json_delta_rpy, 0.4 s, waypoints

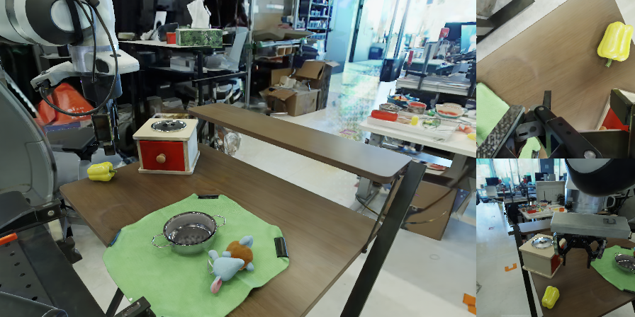R 511 311 122, 1 3 -100, 49 87 3, 69. Camera 286 -335 387, 63 65 -42, 73 -69 2

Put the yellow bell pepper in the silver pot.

{"arm": {"position": {"x": -8.5, "y": 92.7, "z": -23.2}, "rotation": {"roll": -1.8, "pitch": 0.7, "yaw": -13.3}, "grip": 0.77}}
